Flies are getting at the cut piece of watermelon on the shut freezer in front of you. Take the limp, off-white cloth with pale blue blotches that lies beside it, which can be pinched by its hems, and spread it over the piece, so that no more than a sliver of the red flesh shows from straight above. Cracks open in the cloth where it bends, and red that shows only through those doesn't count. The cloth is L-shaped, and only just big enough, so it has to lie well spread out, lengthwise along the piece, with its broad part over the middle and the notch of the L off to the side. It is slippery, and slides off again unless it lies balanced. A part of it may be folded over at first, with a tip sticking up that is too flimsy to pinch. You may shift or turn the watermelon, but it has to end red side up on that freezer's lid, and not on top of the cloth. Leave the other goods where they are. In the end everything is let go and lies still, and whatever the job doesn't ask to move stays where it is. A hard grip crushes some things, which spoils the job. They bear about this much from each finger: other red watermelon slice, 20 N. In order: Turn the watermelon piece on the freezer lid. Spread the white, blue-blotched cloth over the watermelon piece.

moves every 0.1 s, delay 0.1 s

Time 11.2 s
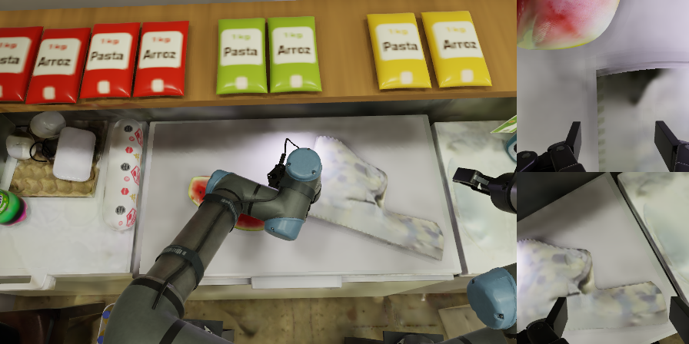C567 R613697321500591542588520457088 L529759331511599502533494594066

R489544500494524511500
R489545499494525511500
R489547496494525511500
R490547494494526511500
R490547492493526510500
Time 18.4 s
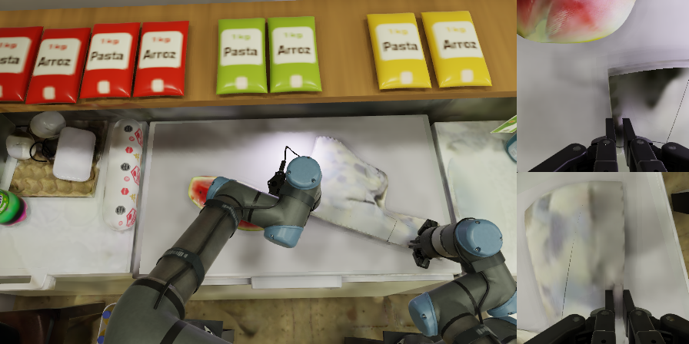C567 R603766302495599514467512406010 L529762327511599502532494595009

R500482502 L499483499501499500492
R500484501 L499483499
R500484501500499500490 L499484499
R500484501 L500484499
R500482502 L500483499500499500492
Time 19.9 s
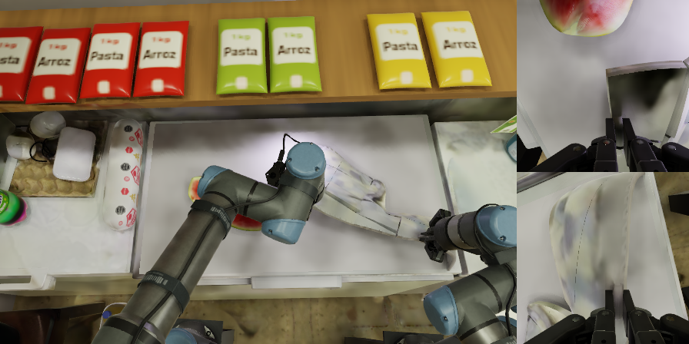C567 R603744303494599514470512405010 L528741325511599503529494596009

R500484502 L499484498
R500483502 L499482498500499500491
R500484501501499500491 L499484498
R500490501 L499490498
R500495501 L500496499
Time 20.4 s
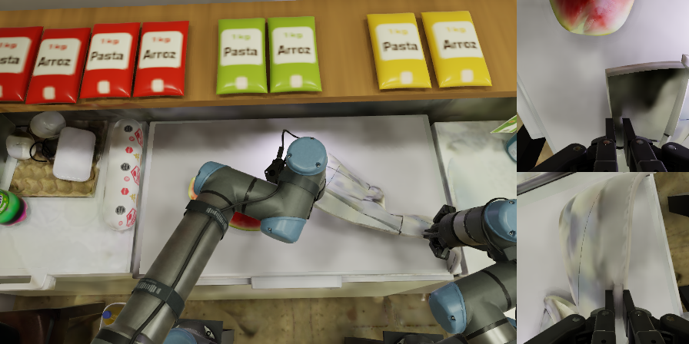C567 R603738303494599514472512405009 L528734324511599503527494596009

hold
hold
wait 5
R494500502 L494499501
R489500504 L488499502500499500491
R484500505500499500491 L483500503
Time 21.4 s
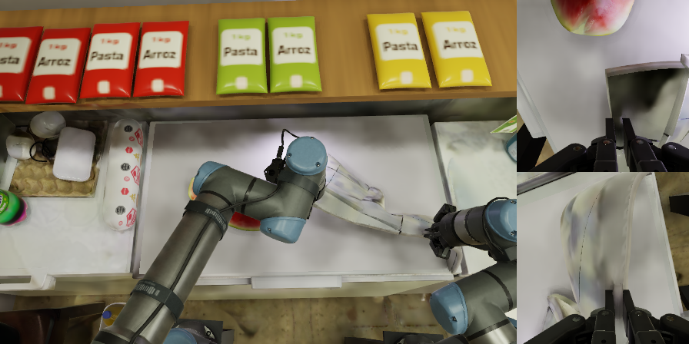C567 R602737304494599514472512405009 L527733324511599503527494596009

R484500506 L483501503
R484500506 L483501503500499500491
R484500506 L483501503
R484500505500499500491 L483501502
R484500505 L484501503
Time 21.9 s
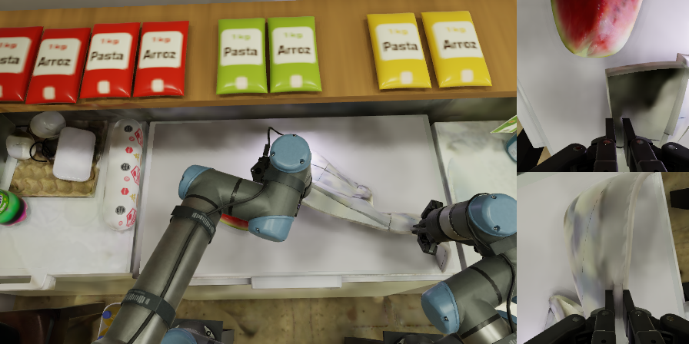C567 R595737306494599514473512405009 L519733326511599503525494597009

R484499505 L484501503500499500491
R484499506 L484501503
R484499506500499501491 L483501502
R484500506 L483501502
R484500505 L483501502499499500491
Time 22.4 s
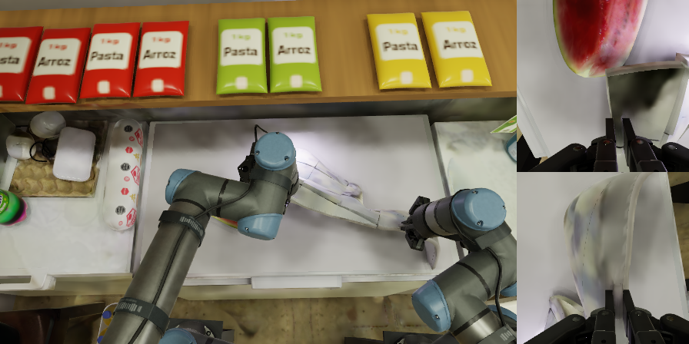C567 R588737308494599514474512404009 L513733327511599504524494597009

R483500505 L483501503
R484500505500499500491 L483501503
R484500505 L484501503
R484500505 L484501502500499500491
R484500505 L484501502
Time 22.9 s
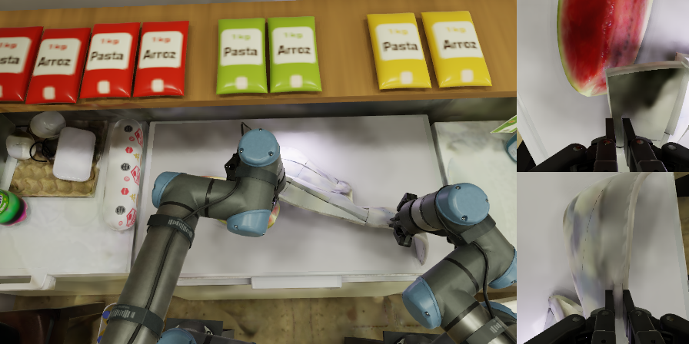C567 R581737311493599514475512404009 L505733329511599503523494597009

R484500505 L483501503
R484500505 L483501503
R484500505500499500491 L483501503
R484500505 L483501502500499500491
R484500505 L484501503
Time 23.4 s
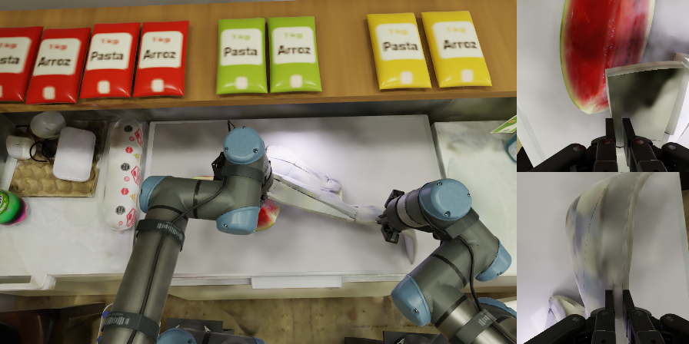C567 R573737313493599514476511404009 L497733331511599504522494597009

R484500505 L484501502
R483500505 L484501503
R483499505 L483501502
R483499504500499500491 L483502502
R484499504 L483501502500499500491
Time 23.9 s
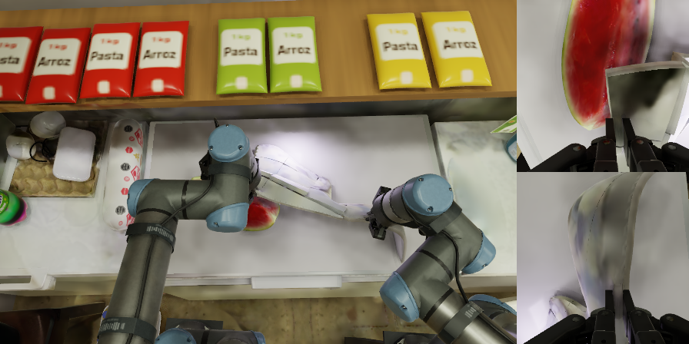C567 R566737315493599513476511403009 L490733332511599504522494597009

R484500504 L484501502
R484500504 L484501502
R484500504 L483502502
R483500503 L483501502
R483500503 L483501502
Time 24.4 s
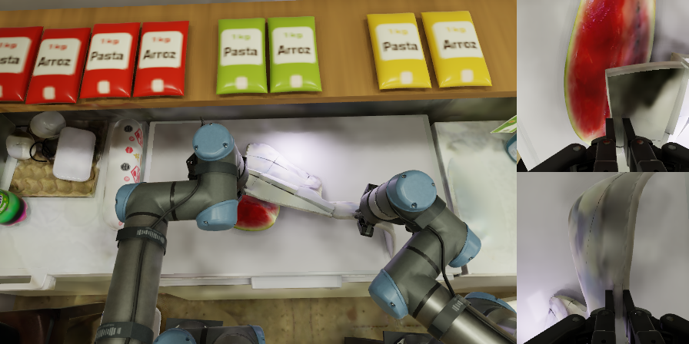C567 R559737317493599513477511403009 L483733333511599504521494598009

R483501503 L484501501
R484500503 L483502501
R484500503 L483501501
R483500502 L483501501
R483501501 L483501500
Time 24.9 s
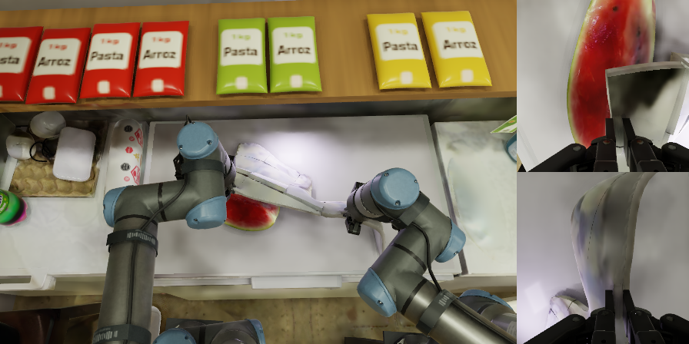C567 R552737318493599513477511403009 L476733334511599504521494598009

R483500500501499500491 L483502500
R484500501 L483502500
R484500500 L484501499
R484501499 L484501497
R483500497 L484501496
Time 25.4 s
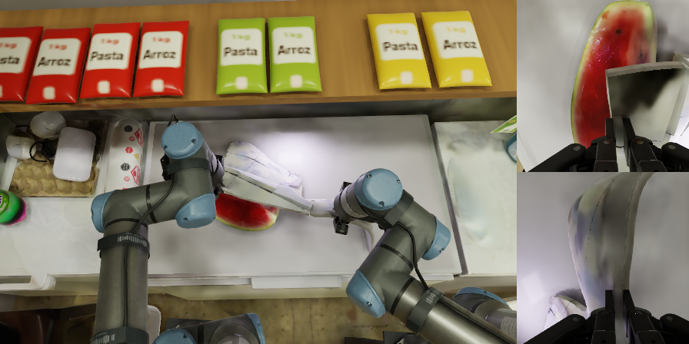C567 R544737318493599514478512403009 L468733334511599504521494598009

R483501498 L483502497
R484501496 L484502496
R484501495 L484503494
R485501493 L485503492
R485501493 L485503492
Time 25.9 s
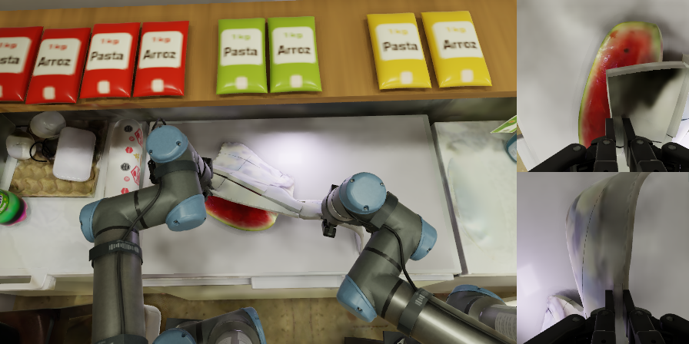C567 R537738317493599514478512403009 L461734333511599504521494598009

R486503492 L487503491
R487504491 L487504490
R487505490 L488505489
R488505489 L488506489
R489506488 L490507489
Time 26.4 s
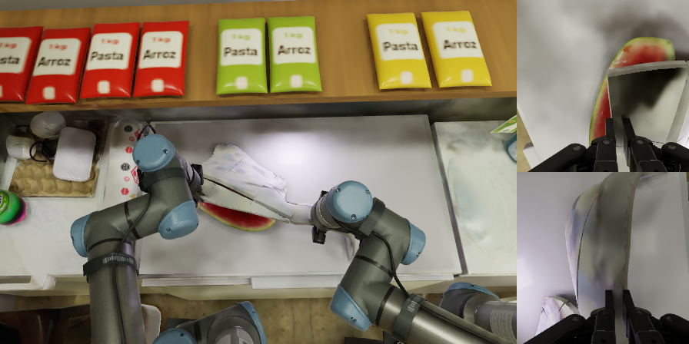C567 R531739313493599514478512403009 L455735329511599504521494598009

R491508488 L491508488
R492509488 L492509488
R493509489 L492509488
R495506492 L494507492
R496506493 L496507493
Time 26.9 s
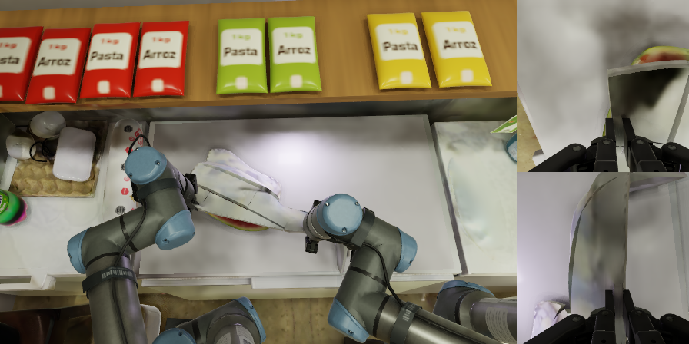C567 R527742308493599514478512403009 L451738324511599504521494598009

R497507494 L496507494
R496509492 L496509493
R497508493 L496508493
R497507493 L497508494
R498507494 L497507494
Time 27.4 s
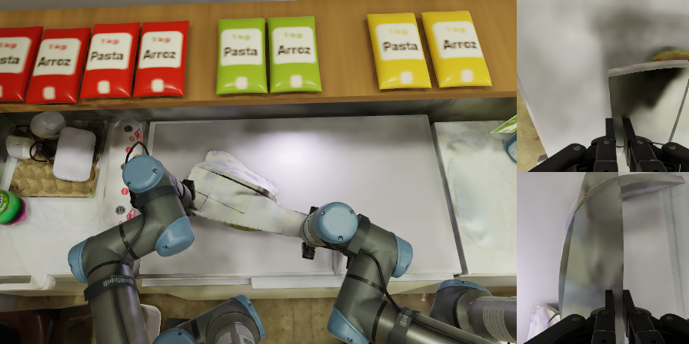C567 R525745305493599514478512403009 L449741321511599504521494598009

R498506495 L497506496
R499506496 L498505496
R499505497 L498505497
R499506497 L499506496
R499505497 L498506497
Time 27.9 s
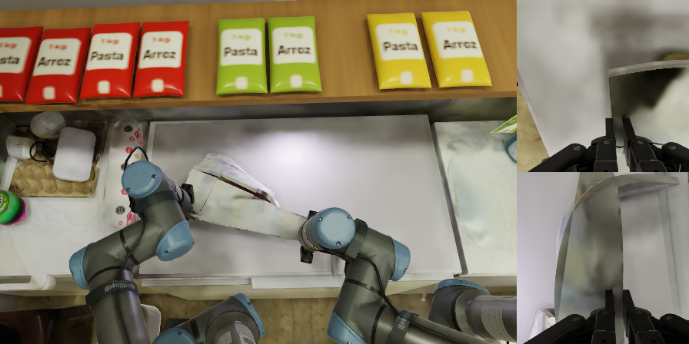C567 R524747303493599514478512403009 L448743319511599504521494598009

R499505497 L499505497
R499504497 L499504498
R500505498 L499504497
R500504498 L499504498
R500504498 L499504498
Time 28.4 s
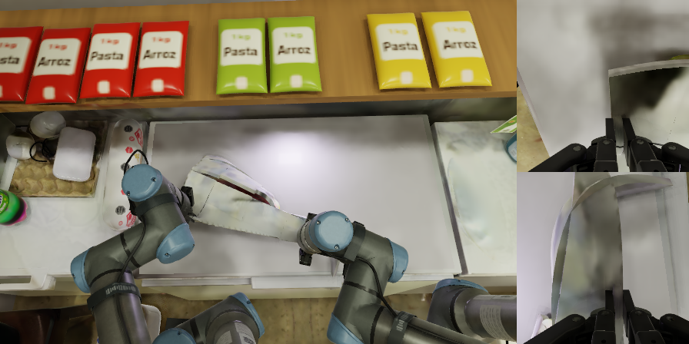C567 R524749302493599514478512403009 L448745318511599504521494598009

R499503498 L499503498
R500503498 L499503498
R500503498 L499503498
R500503498 L499504498
R500503498 L499504498
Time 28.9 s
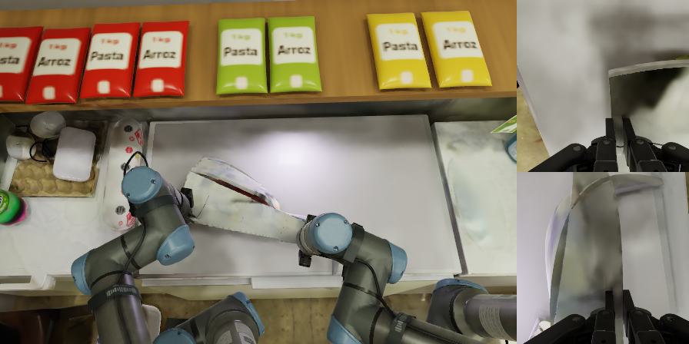C567 R523750302493599514478512403009 L447746317511599504521494598009

R500503498 L499503498
R500504498 L500503498
R500503498 L499503498
R500504498 L499503498
R500502499 L499503499
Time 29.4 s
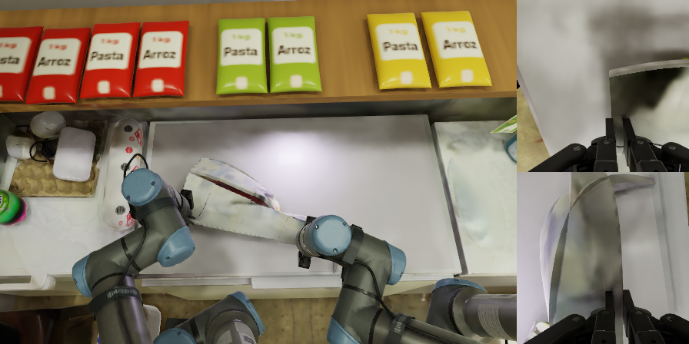C567 R523751301493599514478512403009 L447747317511599504521494598009

L500502499
hold
hold
hold
hold
hold
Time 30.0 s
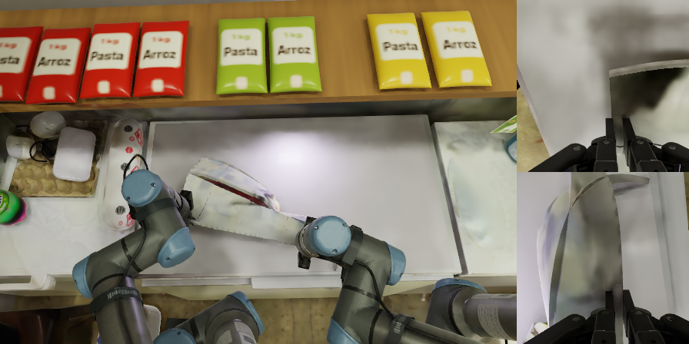C567 R523751301493599514478512403009 L447748316511599504521494598009

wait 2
R501503500 L501503500
R501505500 L501506500
R502506500 L502508500
R502504500 L502508500
R502504499 L502507501
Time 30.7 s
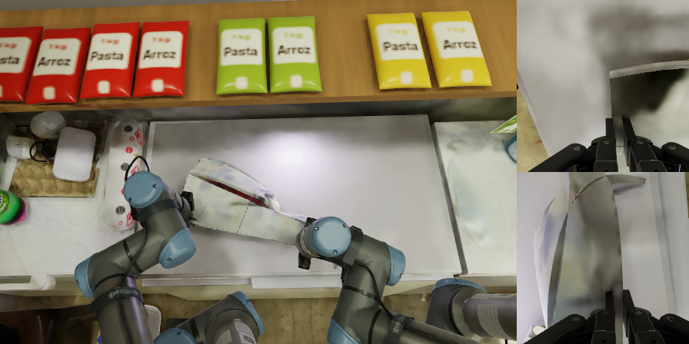C567 R523753300493599514478512403009 L447750316511599504521494598009

R501504499 L501506501
R501503500 L501504501
R500503500 L501504500
R500503500 L501504501
R501503500 L501504501
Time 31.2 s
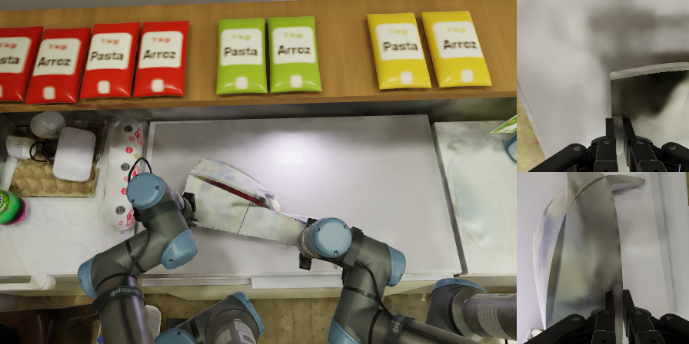C567 R524754300493599514478512403009 L448752316511599504521494598009

R501502500 L501503501
R501502500 L501503500
R500502501 L501503501
R500502501 L500503501
R500502501 L500502501
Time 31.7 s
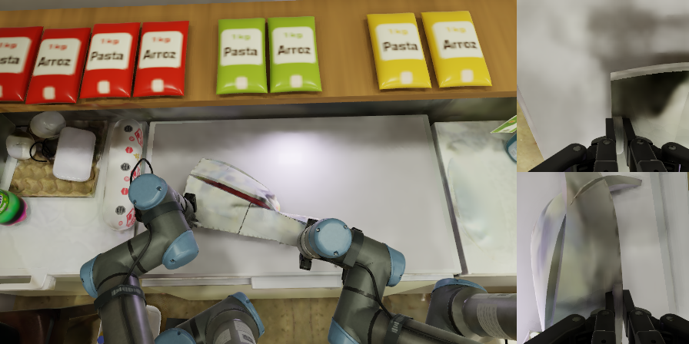C567 R524755300493599514478512403009 L448754317511599504521494598009

R500502500 L500502500
R501502500 L501503501
L501503501
R501502500 L501503501
L500502501
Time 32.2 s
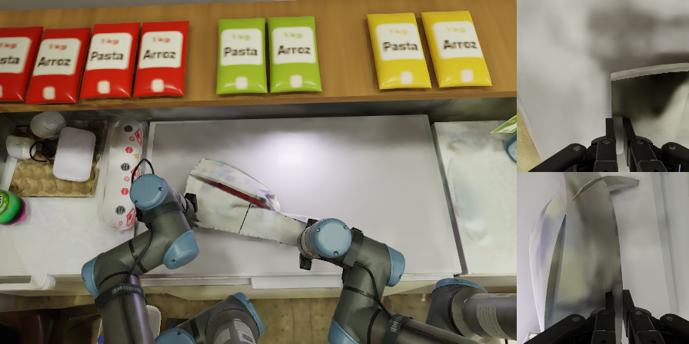C567 R524756301493599514478512403009 L448755317511599504521494598009

R500502500 L501503501
R500502500 L501502501
hold
hold
hold
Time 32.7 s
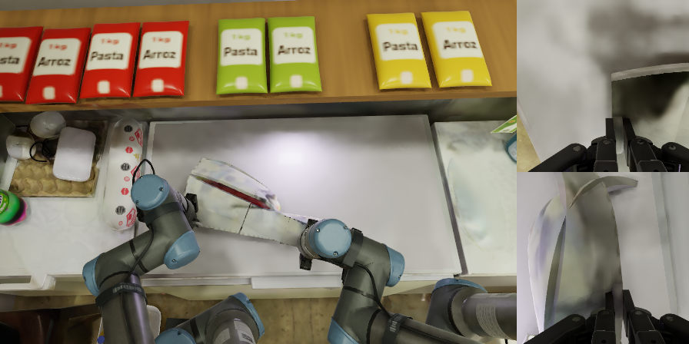C567 R524757301493599514478512403009 L448756317511599504521494598009

hold
R500500500499500500517 L500500500500499500517
R500500500500500500517 L500500500500499500517
R500499500500500500517 L500500500500499500517
R499499501500500500507 L499500500500500500509
hold
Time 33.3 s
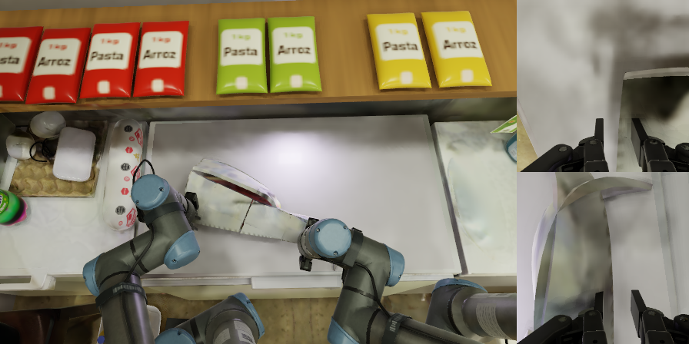C567 R525757301493599514478512403026 L448756317511599504520494598026

hold
hold
hold
hold
hold
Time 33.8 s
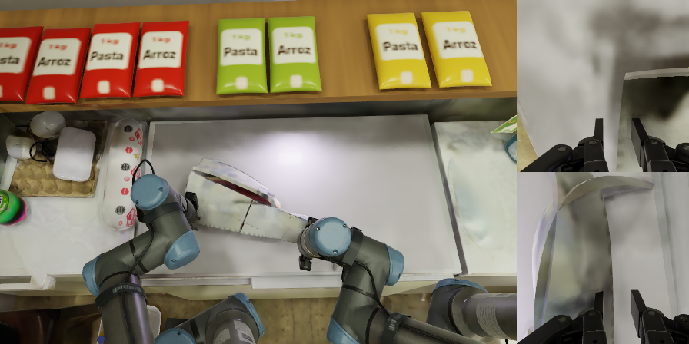C567 R524757301493599513478512403026 L448756317511599504520494598027

hold
R501494498 L500494499
R501488497 L499488498
R501487497 L499487499
R500487497500500500509 L498487499500500500508
R501487497500500500509 L498486499500500500508
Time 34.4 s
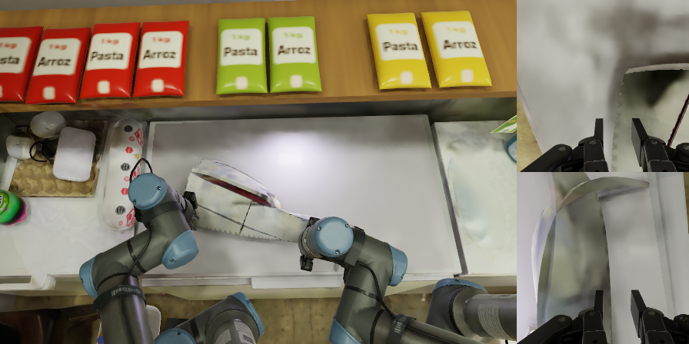C567 R525754300493599513478511403026 L448753316511599504520494598027

R500483496500500500508 L498482499500500500508
R501483497 L498483499
R500485497 L498484499
R501485497501500500527 L498484499501500500527
R501485496501500500527 L498484499501500500527
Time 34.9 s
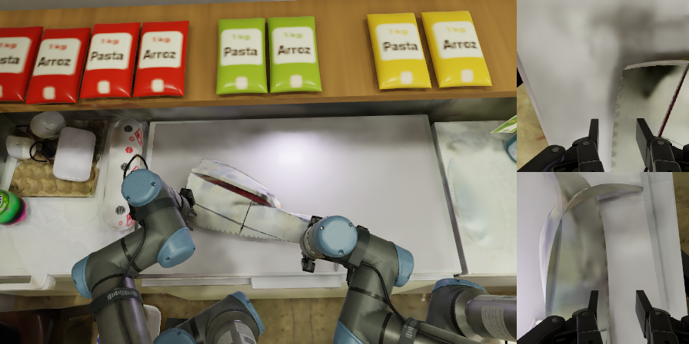C567 R525747299493599513478512403035 L447746316511599503520494598035

R501483496500500501525 L498483499500500500526
R501484497500500501512 L498483499500501500513
R501483496 L498482498
R501484497 L498483498
R500489497 L498488499
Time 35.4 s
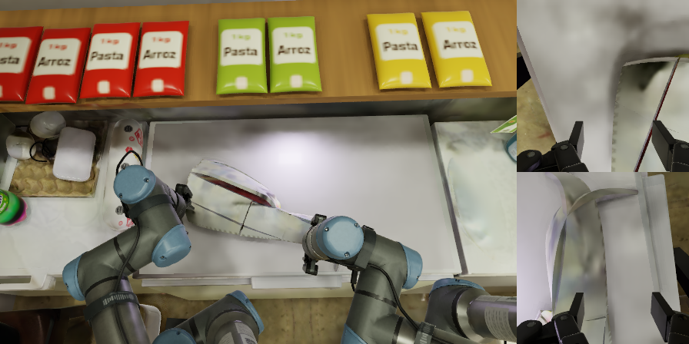C567 R526740297493599514478512403061 L447739315511599504520494598061

R500489498500500500526 L498488500500500501526
R501487497500500500526 L498487499500500501526
R501483497500500500525 L498482499500500501525
R501484496500500500512 L499483498500500500514
R501484496 L498482498
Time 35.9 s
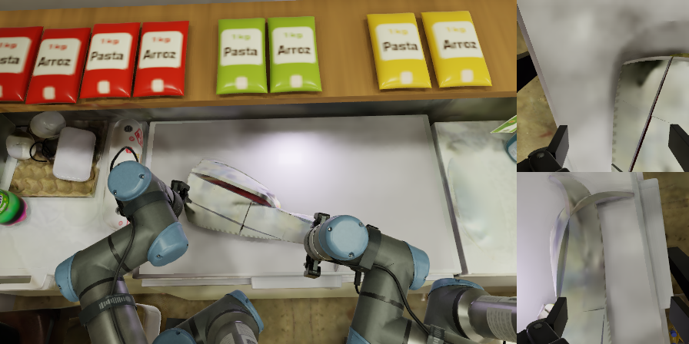C567 R526734296493599514478512403088 L446733314511599503520494598086

R501483496 L498483498
R500489498 L498488499
R500495499 L499494500
hold
hold
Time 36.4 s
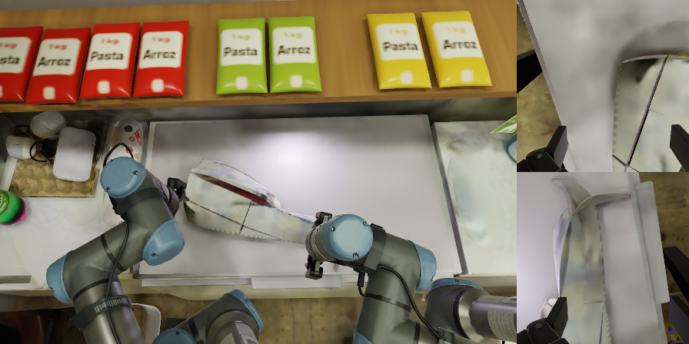C567 R527729295493599514478512403087 L445728314511599503520495598087

hold
hold
hold
hold
hold
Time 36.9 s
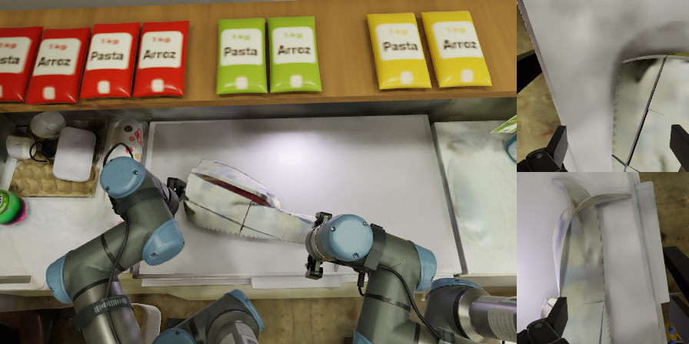C567 R527729295493599514478512403087 L445728314511599503520494598087

hold
hold
hold
hold
hold
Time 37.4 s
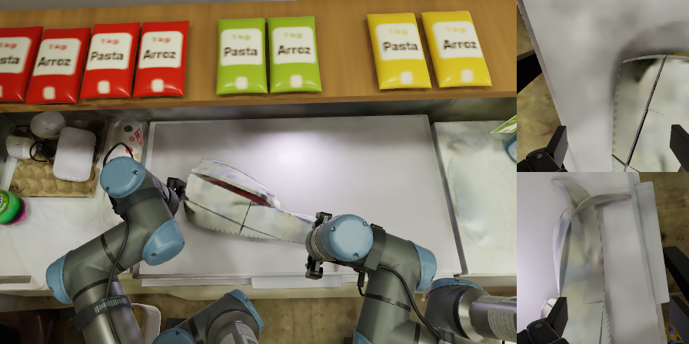C567 R527729294493599514478512403087 L445728314511599503520494598087

done
